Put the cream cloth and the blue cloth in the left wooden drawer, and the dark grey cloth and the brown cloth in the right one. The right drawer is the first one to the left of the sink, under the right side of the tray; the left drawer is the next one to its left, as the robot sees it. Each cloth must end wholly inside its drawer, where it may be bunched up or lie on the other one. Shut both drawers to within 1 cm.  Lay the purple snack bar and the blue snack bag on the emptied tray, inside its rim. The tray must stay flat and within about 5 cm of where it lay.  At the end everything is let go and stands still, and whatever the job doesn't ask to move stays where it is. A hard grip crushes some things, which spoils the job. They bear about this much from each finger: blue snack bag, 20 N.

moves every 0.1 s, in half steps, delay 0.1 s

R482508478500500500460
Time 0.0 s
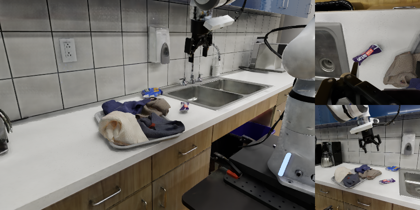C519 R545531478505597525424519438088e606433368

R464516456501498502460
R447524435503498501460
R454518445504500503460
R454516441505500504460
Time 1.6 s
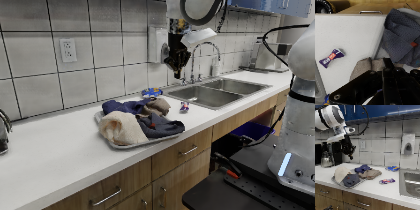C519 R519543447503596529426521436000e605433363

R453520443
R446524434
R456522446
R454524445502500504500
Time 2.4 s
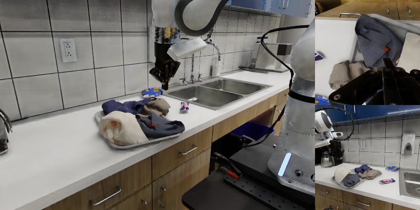C519 R506549431500595531427521435000e601433364

R445530454
R439536446504500503500
R449528459
R447534458506498504500
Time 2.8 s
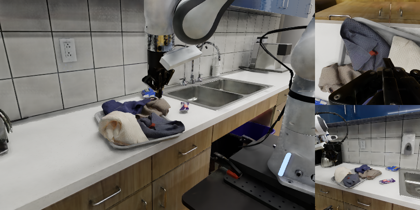C519 R500554423499595531427520435000e597433365

R442538458511498503500
R439544451513498504500
R449536461509498504500
R447540462509498504500
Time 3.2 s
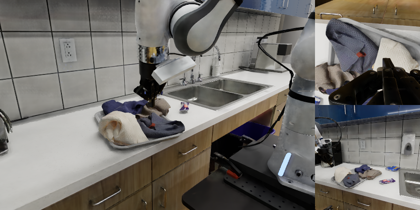C519 R493560414497593536428523435000e590433369

R444544466510498506500
R439552460513498507500
R449544466507500505500
R448550464507500505500
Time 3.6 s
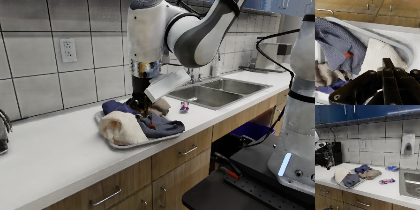C519 R487567407494590542429526435000e583434375

R447552467509500504500
R444560461513500504500
R454548467510500502500
R451552462511500503500
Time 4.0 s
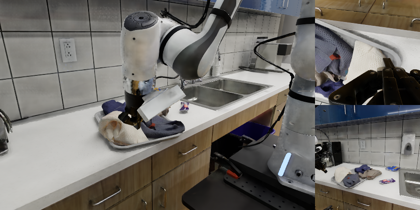C519 R482574401490588546429526435000e573437382

R447554462513500504500
R442560458516500505500
R454550467513500503500
R452556468513500503500
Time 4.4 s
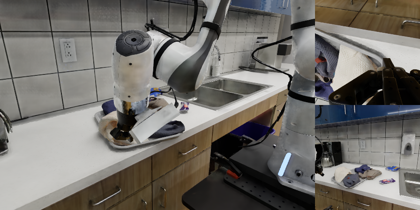C519 R476582394488585551429529435000e563442388

R448560473513500504500
R443568468516498505500
R453556475513500504500
R456564475513500504500
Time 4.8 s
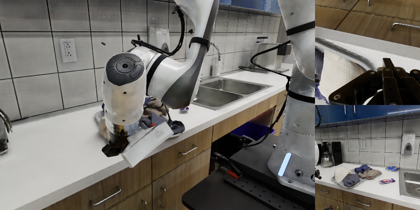C519 R471590389486582555430531436000e552449390

R454570481514498506500
R452580482518498509500
R462564488514498506500
R467570492514498509500
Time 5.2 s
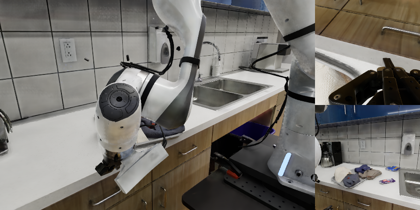C519 R467600384483578560430533437000e542458389

R468566499514498509500
R471564504514498511500
R473560505512498510500
R477544503511498508500
